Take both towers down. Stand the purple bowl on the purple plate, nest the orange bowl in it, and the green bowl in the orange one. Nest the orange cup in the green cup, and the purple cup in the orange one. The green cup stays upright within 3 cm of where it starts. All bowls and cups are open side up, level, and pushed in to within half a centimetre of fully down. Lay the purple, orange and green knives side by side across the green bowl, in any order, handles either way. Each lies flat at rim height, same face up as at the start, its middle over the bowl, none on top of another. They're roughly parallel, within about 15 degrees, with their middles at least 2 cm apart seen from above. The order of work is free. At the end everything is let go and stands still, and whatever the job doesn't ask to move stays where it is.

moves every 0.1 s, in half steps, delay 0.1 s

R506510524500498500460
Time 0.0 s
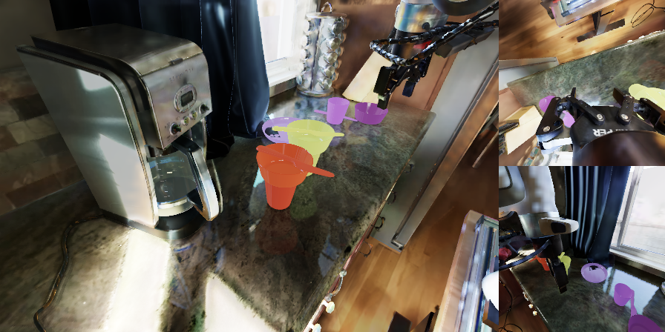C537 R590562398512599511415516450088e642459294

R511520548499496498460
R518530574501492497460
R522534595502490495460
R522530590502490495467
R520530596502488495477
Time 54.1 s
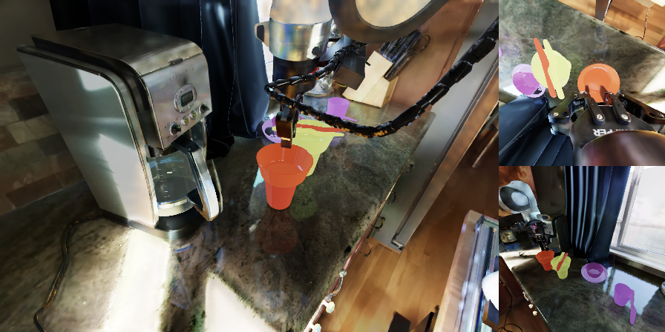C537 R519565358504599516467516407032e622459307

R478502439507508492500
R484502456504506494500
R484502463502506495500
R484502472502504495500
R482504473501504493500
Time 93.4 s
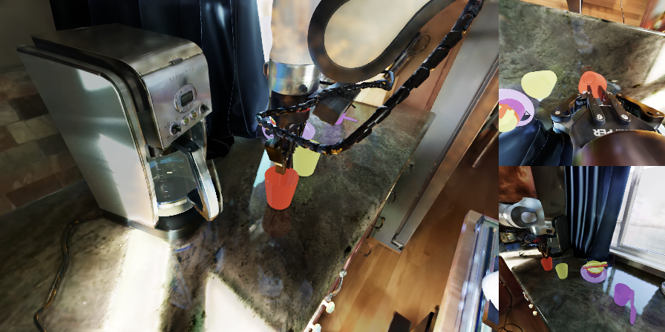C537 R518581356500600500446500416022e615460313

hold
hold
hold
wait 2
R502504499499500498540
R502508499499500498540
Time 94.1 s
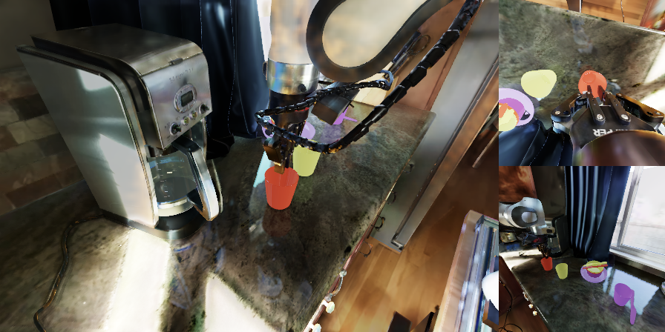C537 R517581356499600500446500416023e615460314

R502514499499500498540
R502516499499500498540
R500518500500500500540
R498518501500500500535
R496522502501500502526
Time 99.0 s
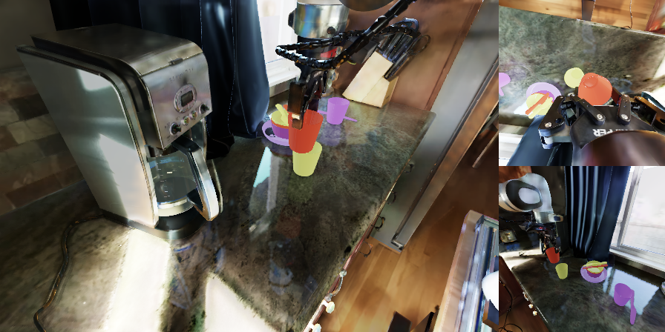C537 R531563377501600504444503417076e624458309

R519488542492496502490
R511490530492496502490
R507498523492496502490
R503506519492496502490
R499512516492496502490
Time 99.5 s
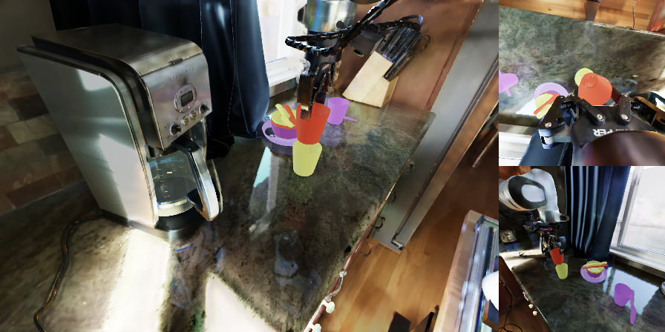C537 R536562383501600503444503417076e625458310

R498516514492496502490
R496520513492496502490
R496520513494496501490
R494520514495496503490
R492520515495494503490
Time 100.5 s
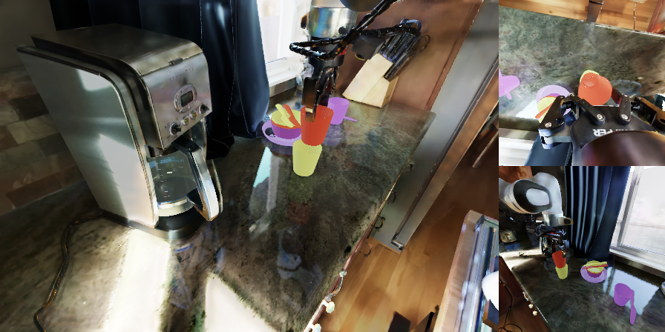C537 R539565387502600501444502417076e624459312

R485508506497496504490
R485506506497496504490
R487504502
R489500501
R492498502
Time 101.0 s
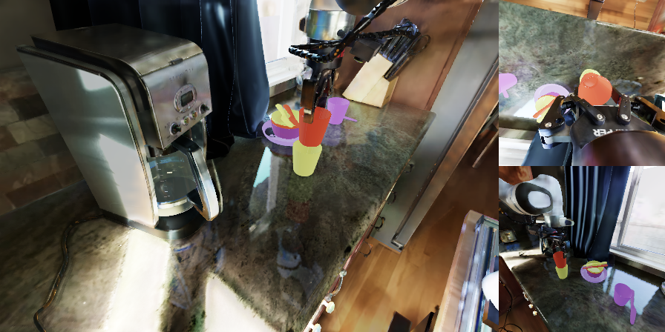C537 R538566387501600501446501416076e623459313

R494496501
R497498499
hold
hold
hold
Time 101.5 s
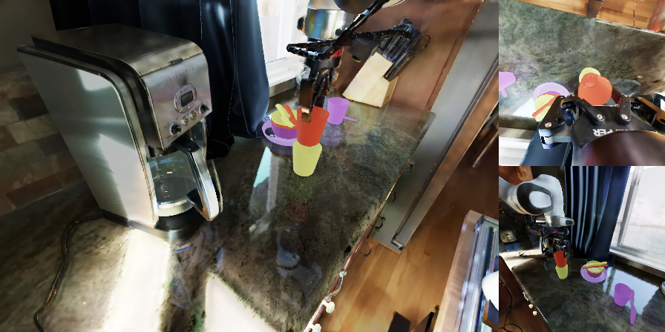C537 R537566388500600500446500416076e622459313

hold
R504530498
R503554496
R503568496
R504572498
R504566498
R504554500
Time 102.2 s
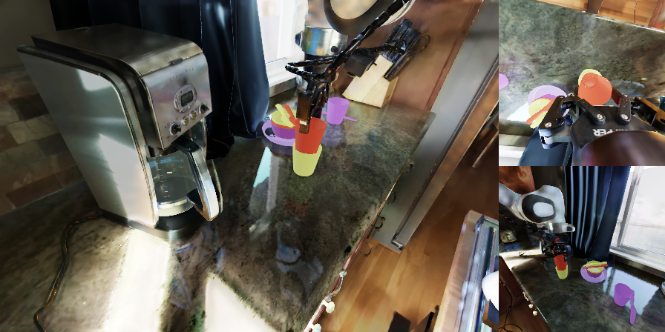C537 R537576387500600499446499416076e619460316

R506544499
R506534499
R507528496
R507524496
R508524498
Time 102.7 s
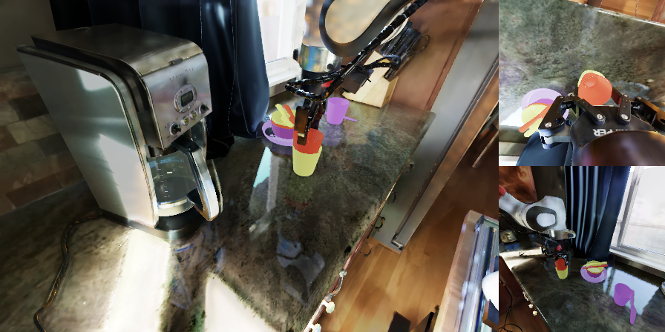C537 R537582387500600499446499416076e617461319

R508524498
R506522499
R506516499
R506512499
R508508498
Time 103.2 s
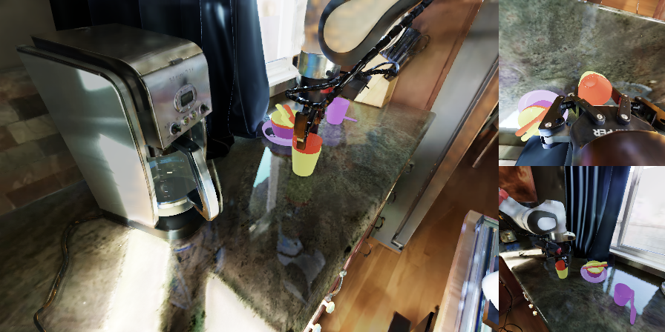C537 R536585387500600498446499416076e616461320

R508504498
R508504498
R508504498
R508504498
R508500498
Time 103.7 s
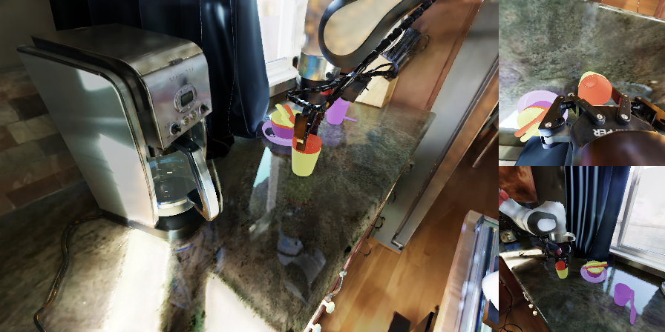C537 R536586387499600499446499416076e616461321

R508500498
R508500498
R508500498
R506500499
hold
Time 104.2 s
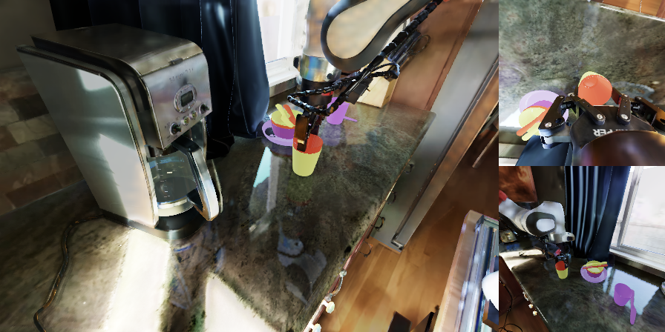C537 R537586387500600500446500416076e616461320

hold
hold
hold
R500500500498500501514
R500500500498500501512
R500498500498500501512
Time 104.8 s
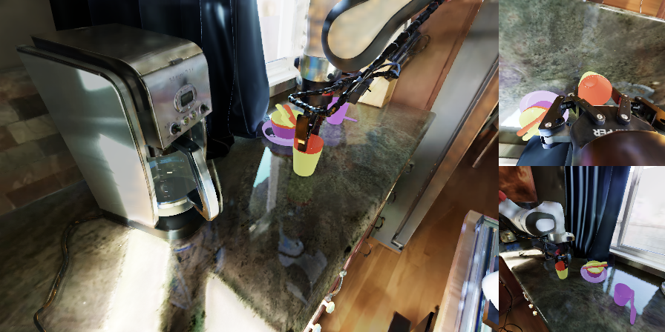C537 R538586387500600500446500416081e617461320

R498498501498500501507
R496470502
R496444502
R506422521
R518408540
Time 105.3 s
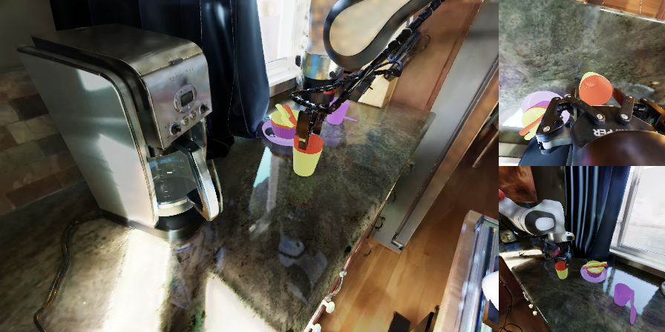C537 R538583388500600501446501416088e618460319

R529422561
R536440574
R527464562
R526480563
R526488568495496498500
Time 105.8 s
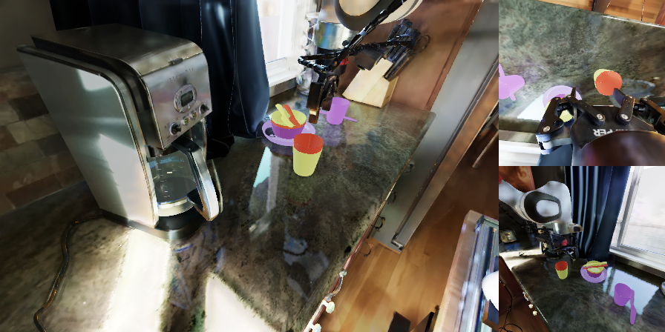C537 R545572399500600502445502417088e621459317

R518492561495496498500
R520498570495496498500
R522502578495496498500
R518504570496496500500
R521506577
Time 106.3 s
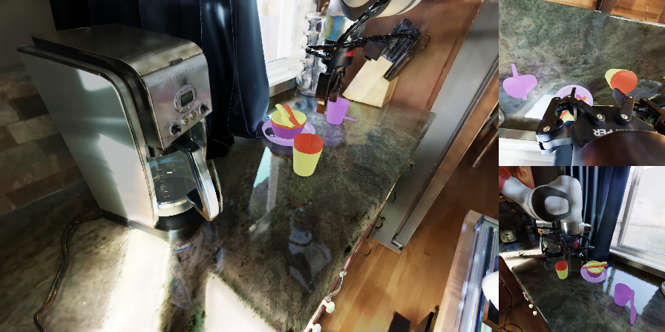C537 R552570410500600502444501417088e621460320

R524508582496496500500
R516508570495496498500
R520510578495496498500
R521512581495496498500
R517512572496496500500
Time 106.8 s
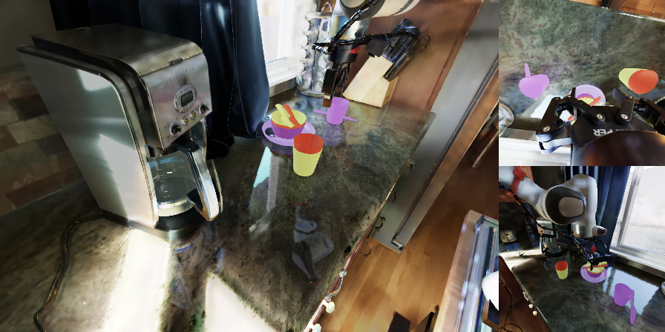C537 R560571423500600502444502417088e619462327

R521514577496496500500
R521516581496496500500
R516514570496496500500
R517516577494496501500
R520518582494496501500
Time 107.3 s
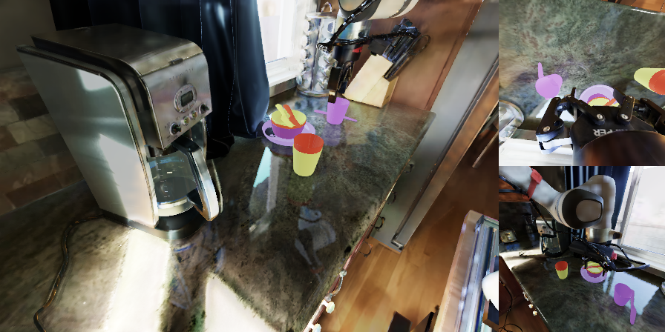C537 R566573435501600502444502417088e617464333

R514516571494496501500
R517520577495496503500
R517522581495496503500
R511520571495496503500
R514522576493498504500
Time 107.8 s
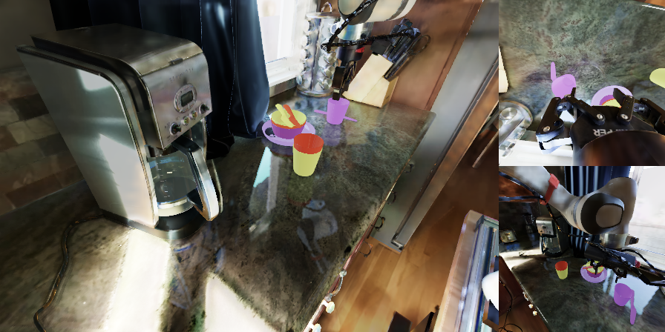C537 R573576447502600503445503417088e616468341

R511522573493498504500
R510520571494498505500
R501516555496496505500
R500516547496496505500
R497514542495496503500
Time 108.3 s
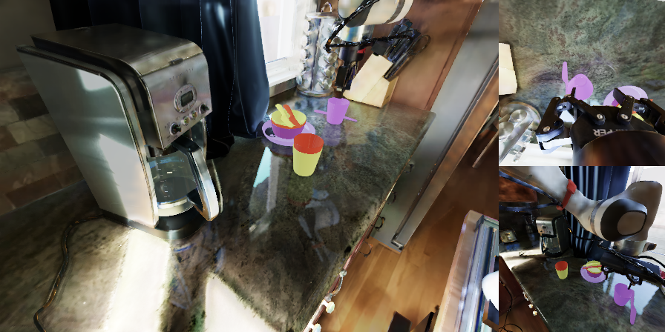C537 R579578458502600502445503417088e615473349

R495512539495496503500
R494512537496496505500
R495512534496496505500
R495512530494498505500
R494512528494498505500
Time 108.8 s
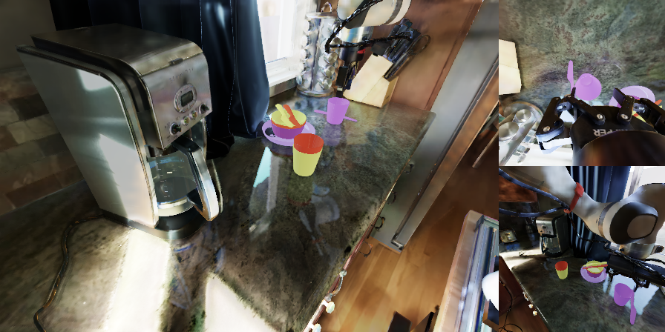C537 R581580463502600502445503417088e614475352

R492512529496498505500
R491512527496496505500
R489510522496496505500
R488508515496496505500
R486506512496496505500
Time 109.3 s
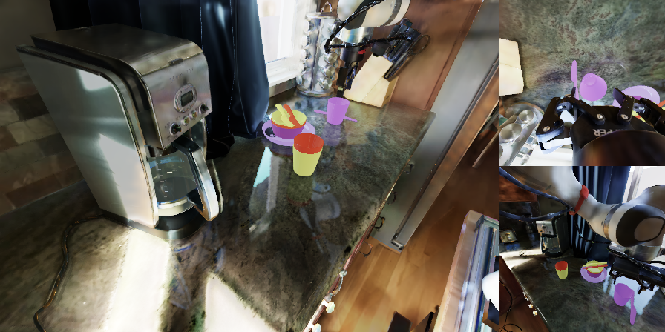C537 R583580465502600502445503417088e614477355

R485506510496496505500
R485506510496498505500
R484506508496498505500
R488506508
R492506506
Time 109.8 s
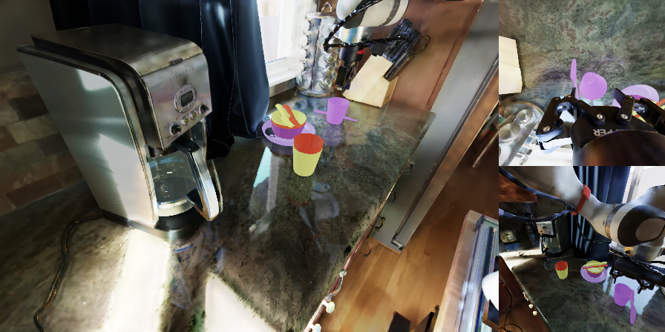C537 R582581466501600501445501416088e614478355

R496504505
hold
hold
hold
R501496497
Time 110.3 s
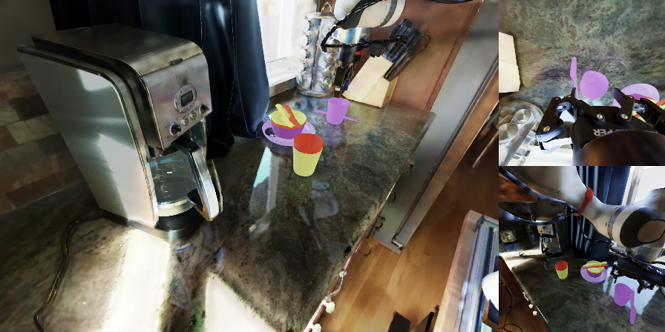C537 R581582467500600500446500416088e613479357

R501498497
R501498497
R501498497
R501498497
R501498497
R501498497
R501498497
R501498497
R501498497
R501498497
R501498497
R501498497
R500512496
R499524494
R499530494
R498536496
R496536500
R496536505
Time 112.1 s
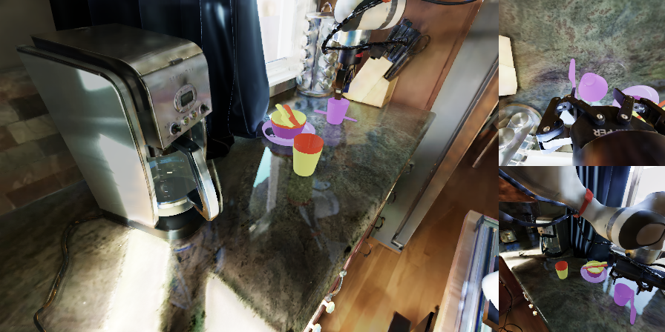C537 R581584465500600499446499416088e613479357

R495536507
R494536510
R494536510
R495530512
R495524512
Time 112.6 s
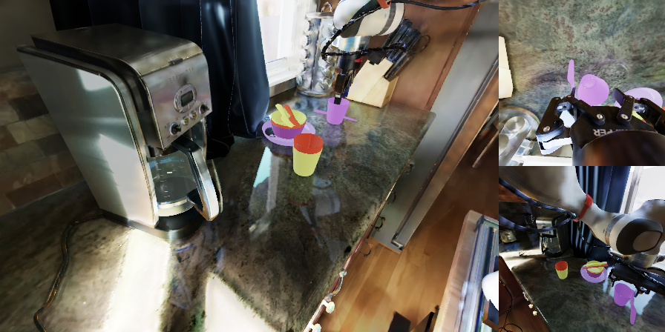C537 R581587465501600498446499416088e613480358

R495520512
R494516510
R494516510
R496514509
R496510506
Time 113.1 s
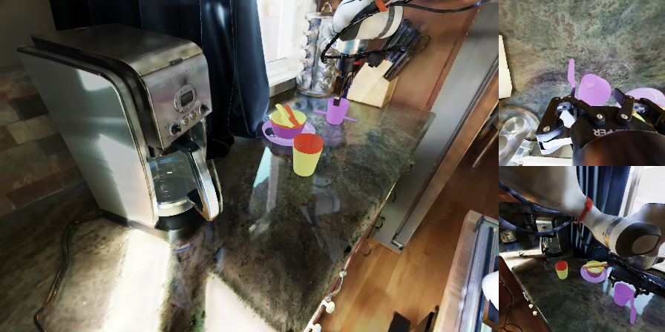C537 R581589466500600500446500416088e613480358

R497506504
hold
hold
hold
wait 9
R500496500500500500460
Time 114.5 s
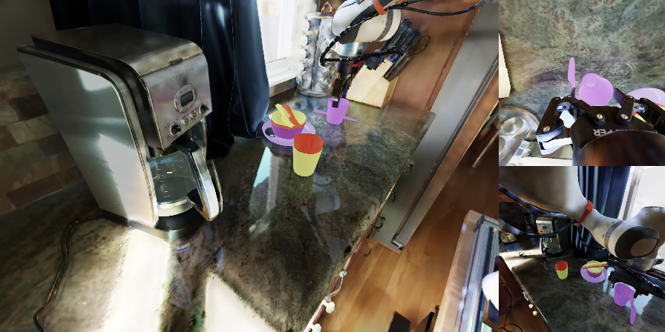C537 R581590466500600500446500416088e612481359

R500496500500500500460
R500498500499500498460
R501498497497500499460
R499474494497500499460
R496450488497500499460
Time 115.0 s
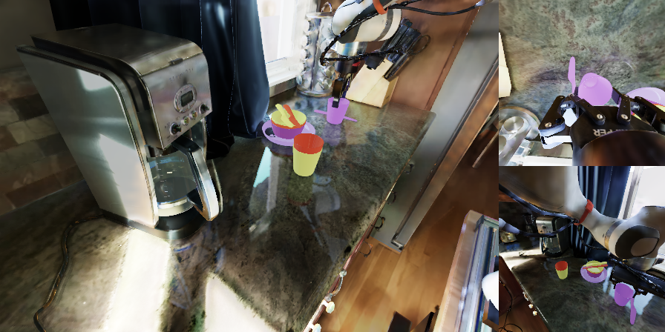C537 R580590466500600500446500416077e613481358

R484430465
R472418440
R464424422
R463436406
R476456413
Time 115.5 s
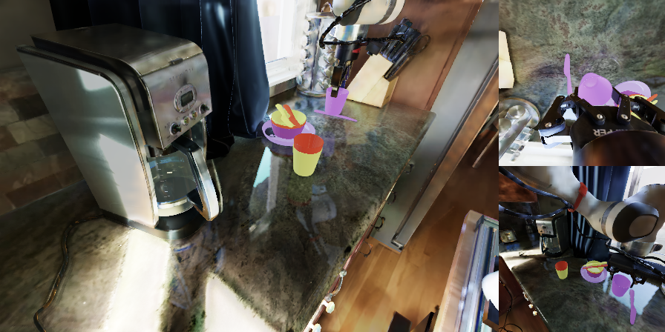C537 R574577460498600500446499416077e614476352

R481466411
R483468410499502494490
R488474421501502493490
R487472417501502493490
R485470413501500493490
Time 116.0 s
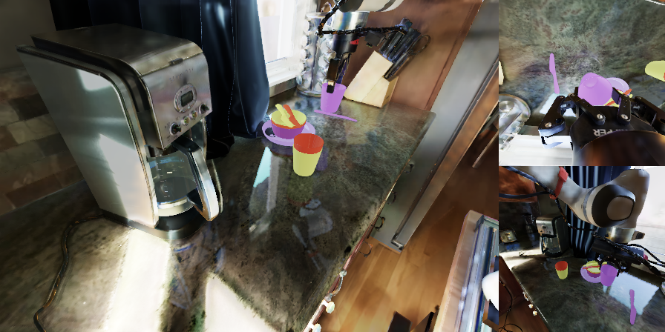C537 R567571449497600499446498416077e615470344

R489474422501500493490
R487472417503502492490
R485472413503502492490
R489478422503502492490
R488476419503502492490
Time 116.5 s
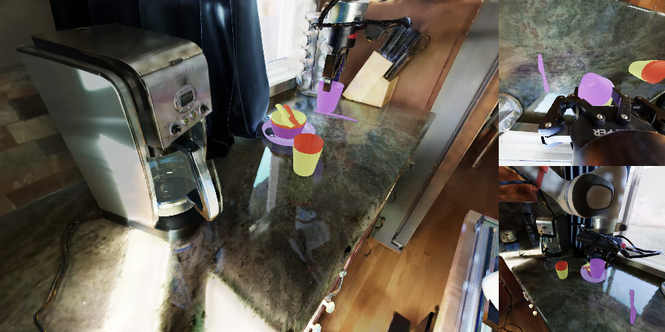C537 R559565435497600499446498416077e617465334

R486476415501502493490
R491480426501502493490
R487480421503502492490
R485480418503502492490
R489484427503502492490
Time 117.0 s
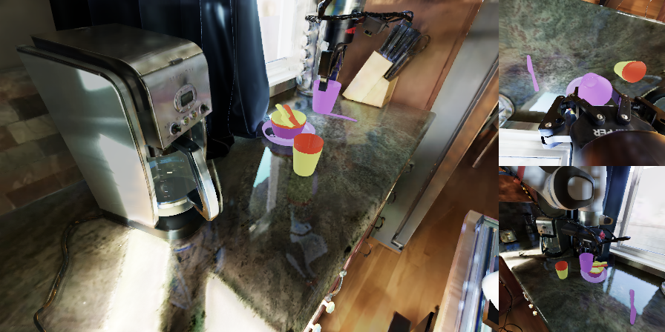C537 R553561423497600499446497416077e619462327

R487484421504502494490
R486484420504502494490
R490488429504502494490
R486488424504502494490
R484490421504502494490
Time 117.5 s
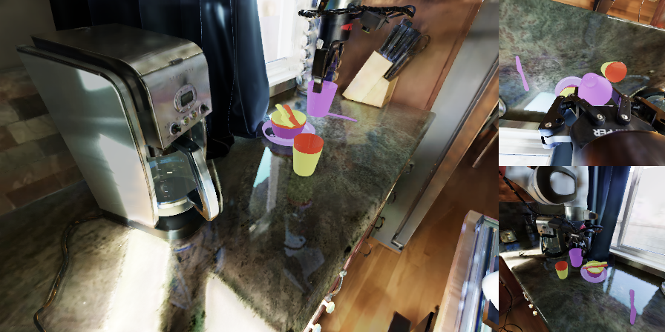C537 R546557409497600499446498416077e621460320

R489492429504502494490
R487498426502502495490
R489502429502502495490
R489504434502502495490
R496504448
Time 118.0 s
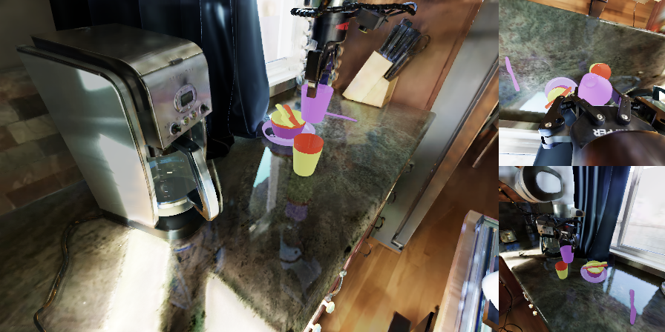C537 R539556396498600499447498415077e622459315

R500512460
R504518469
R504522473
R502522479
R500520482
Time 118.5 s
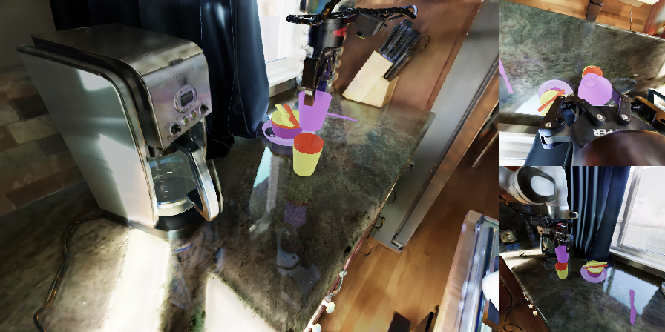C537 R538558391500600498447498415076e623459313

R499518485
R499518485
R499516485
R500514487
R502510490
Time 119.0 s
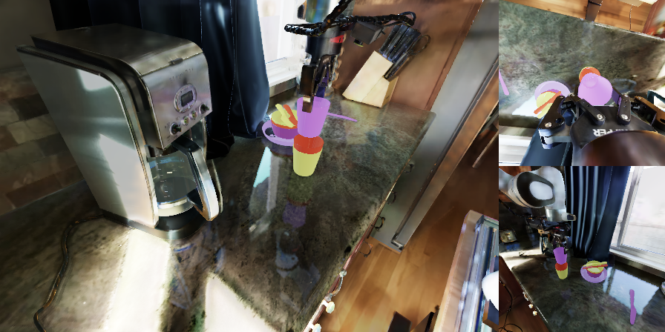C537 R537561388500600498447498415076e623459313

R502508495
R503506496
R504504498
R504504498
R504504498
R505504497
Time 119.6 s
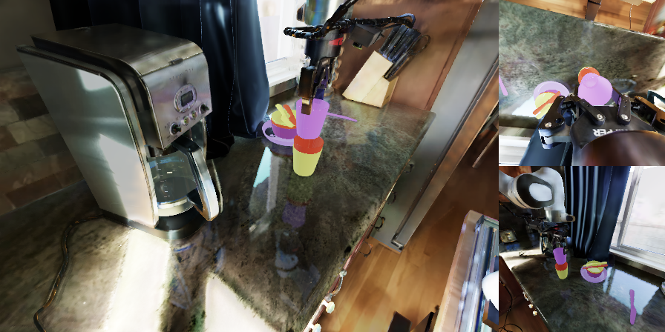C537 R536561387500600498446498416076e623459312

R506502499
R508500503
R506498504
R505498504
hold
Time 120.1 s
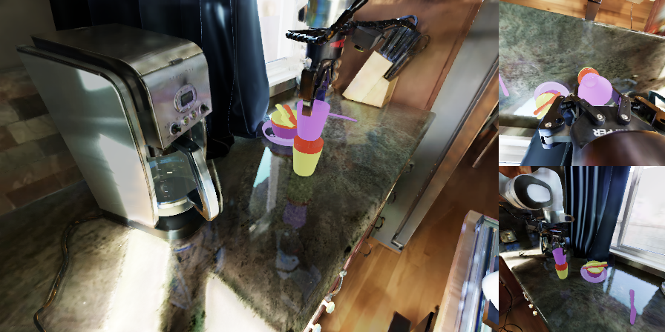C537 R537562387500600500446500416076e623459312

hold
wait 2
R500532500
R500558500
R500570500
R498574501
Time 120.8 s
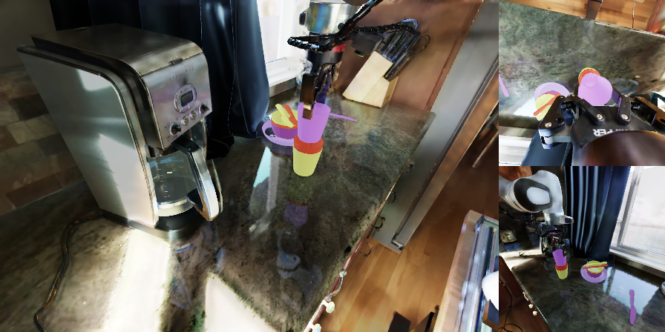C537 R538566387500600500446500416076e623459312

R495566503
R494556505
R494546505
R494538505
R494532505
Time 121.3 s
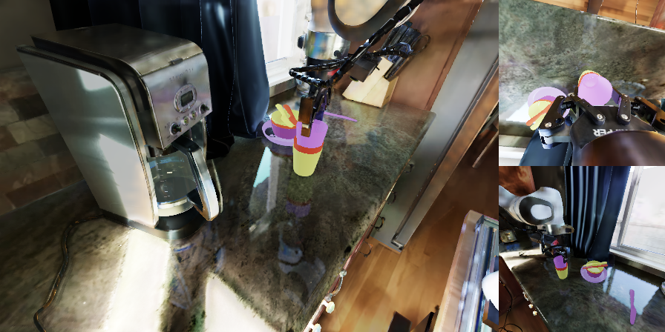C537 R538575386500600500446500416076e621459315

R493528504
R495526503
R495526503
R496526505
R496522505
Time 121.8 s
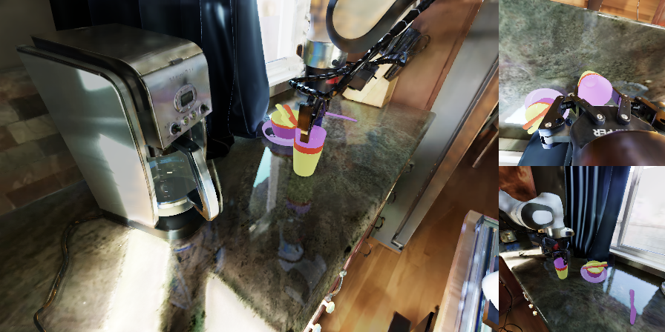C537 R538579386500600500446500416076e619460316

R496516505
R496512505
R496508505
R496508505
R496506505
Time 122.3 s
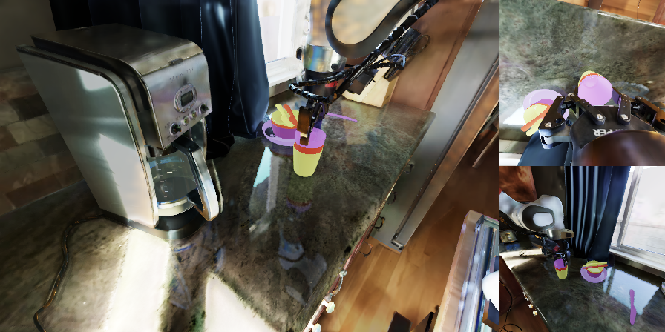C537 R538581386500600500446500416076e619460317

R496506505
R496502505
R496502505
R496502505
R497502504
hold
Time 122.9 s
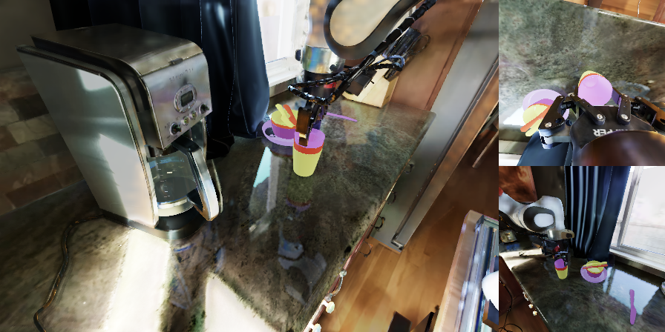C537 R537581387500600500446500416076e618460318

hold
hold
hold
hold
R502500499499500498514
R502500499499500498512
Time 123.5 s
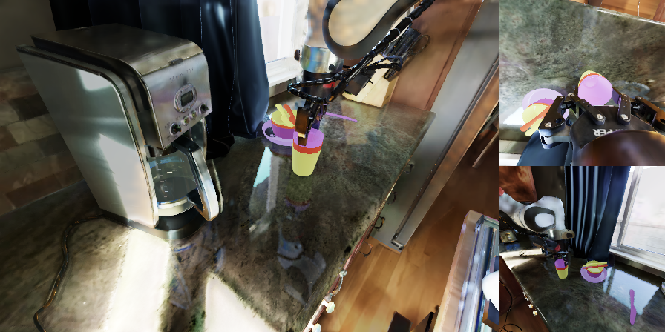C537 R537581387500600500446500416076e618460318

R502500499499500498512
R502498499500500500507
R501466502
R502434504
R515422526
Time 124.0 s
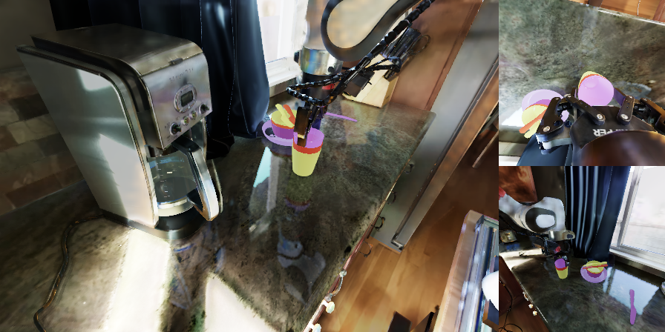C537 R537581388500600500446500416088e618460319

R528420546
R533436546
R540458556
R541476562500494500500
R536486558500492500500
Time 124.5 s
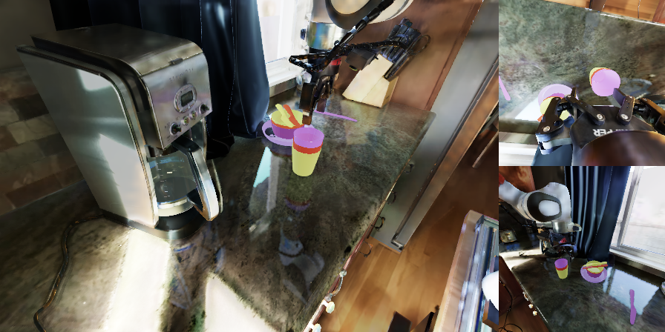C537 R542571398500600501444501417088e620460319

R536496565498492501500
R534504570498492501500
R528506564497494499500
R531510569497494499500
R530512572498492501500
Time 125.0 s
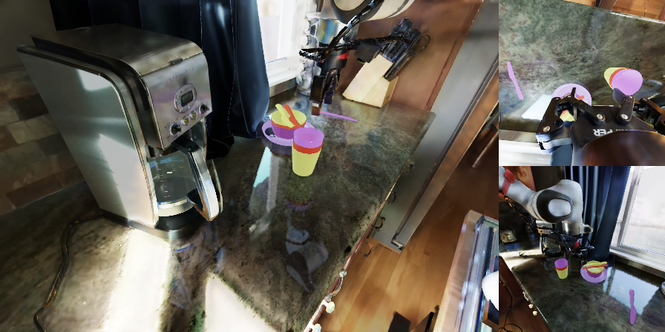C537 R549572410500600501445501417088e619461323

R527510565498492501500
R528512571498492501500
R527514574498492501500
R523512567499494503500
R525516570499494503500
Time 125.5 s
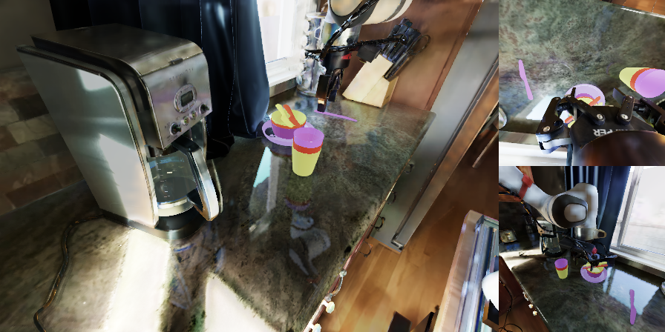C537 R556575423501600500446501416088e617463330

R525518575499492503500
R520514569499492503500
R521518572499494503500
R521520577500494504500
R519516567500494504500
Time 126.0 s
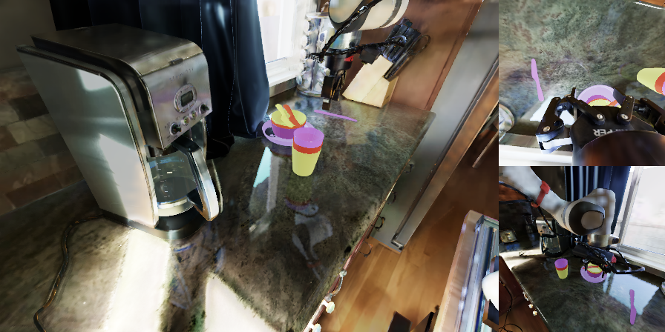C537 R564580437502600500447501415088e614468339

R520518573500494504500
R519520576500494504500
R513518570500494504500
R515522573498494505500
R517524577498494505500
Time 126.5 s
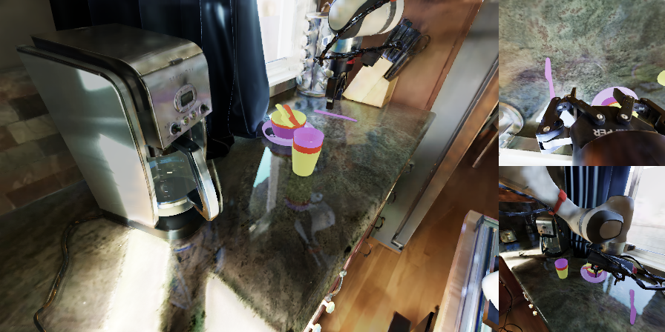C537 R570584448503600500447502415088e613472347

R515518569499494507500
R516520570499494507500
R516522575497494508500
R510518567497494508500
R511520571497494508500
